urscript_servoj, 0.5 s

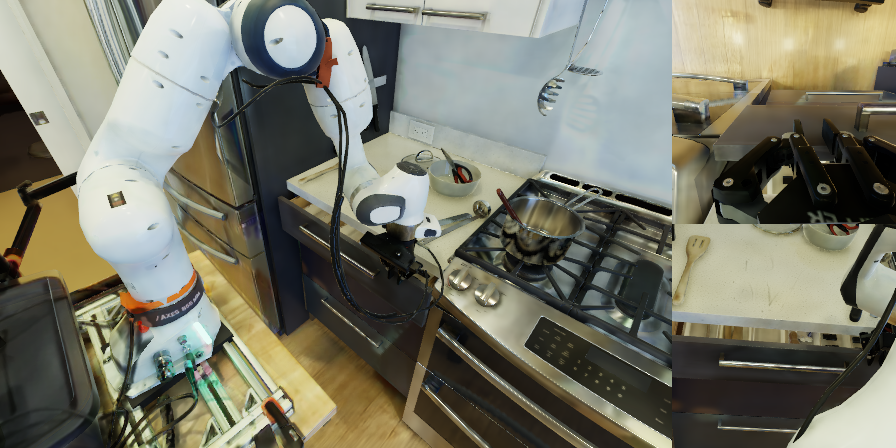R joints -13 38 -8 -125 14 162 -32, 493 -202 -53, -1 0 -100, 2 100 0, 28. Camera -77 -525 638, 56 55 -62, 69 -72 -1
servoj([-0.2202, 0.6683, -0.1309, -2.1856, 0.2524, 2.8361, -0.5546])
rq_move(175)

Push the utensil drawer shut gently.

servoj([-0.2201, 0.6989, -0.1250, -2.1297, 0.2544, 2.8203, -0.5524])
rq_move(173)
